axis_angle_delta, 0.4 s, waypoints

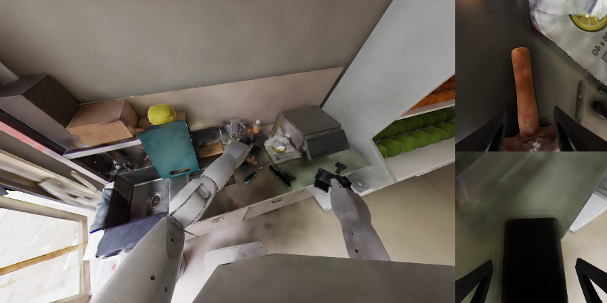R 432 -619 42, 49 -48 -73, -70 -71 -1, 89. L 675 -218 62, 25 -50 -83, -70 -68 20, 52. Base. Head -8 52. Camera 167 52 778, 60 -9 -79, -15 -99 0

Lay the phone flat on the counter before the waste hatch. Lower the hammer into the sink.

right position: -0.1 0.0 -1.0; rotation: 0.19 0.67 0.71 0.5
left position: -0.9 -0.5 -1.7; rotation: -0.14 0.76 -0.64 0.9; gripper: 5.4
base: 0.0 0.0 0.0
